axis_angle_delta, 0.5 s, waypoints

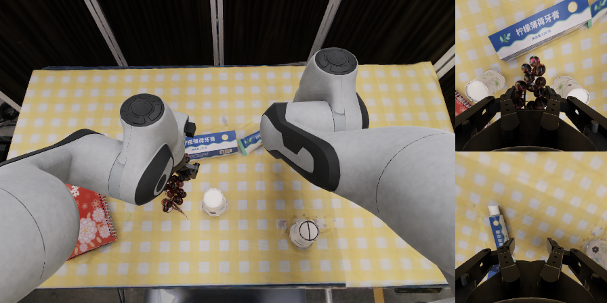R 559 -165 126, 0 0 -100, -88 -47 0, 58. L 442 144 121, -1 0 -100, -16 -99 0, 49. Camera 216 -13 864, 37 4 -93, 8 -100 -1

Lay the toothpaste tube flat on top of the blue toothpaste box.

right position: 7.7 6.1 -3.7; rotation: -0.02 0.01 1.00 6.3; gripper: 5.8
left position: -3.5 10.7 0.2; rotation: 0.02 -0.02 1.00 10.5; gripper: 0.9
